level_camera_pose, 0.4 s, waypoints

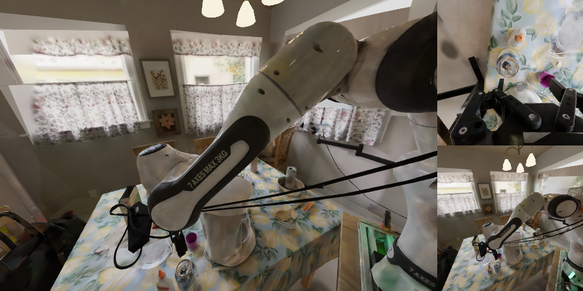R -166 460 309, 1 100 1, -55 -1 84, 80. Camera 663, -2 36 93, 100 7 0
R458615327501600501445499584080

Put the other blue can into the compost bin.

R462626320500600500444500583080
